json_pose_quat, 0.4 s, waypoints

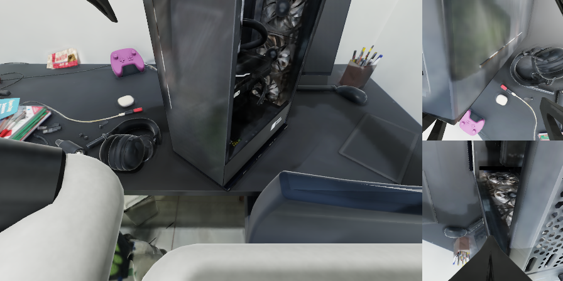R 556 -156 426, 27 3 -96, 61 77 20, 0. L 485 201 407, 26 -24 -94, -76 54 -35, 90. Base. Camera 65 62 491, 70 0 -72, 0 -100 0
{"right": {"position": [0.556, -0.156, 0.426], "rotation": [0.123, 0.335, 0.932, 0.062], "gripper": 0.000}, "left": {"position": [0.485, 0.201, 0.407], "rotation": [0.061, -0.447, 0.876, -0.170], "gripper": 0.090}, "base": [0.000, 0.000, 0.000]}

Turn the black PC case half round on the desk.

{"right": {"position": [0.564, -0.154, 0.426], "rotation": [0.117, 0.369, 0.920, 0.060]}, "left": {"position": [0.477, 0.196, 0.407], "rotation": [0.059, -0.438, 0.878, -0.184]}, "base": [0.000, 0.000, -0.003]}
